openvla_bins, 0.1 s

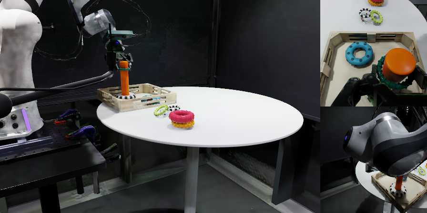R -179 -186 1401, 39 80 -46, -85 12 -52, 64. Camera 359, 0 -96 -27

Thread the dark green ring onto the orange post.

128 131 129 127 128 128 67
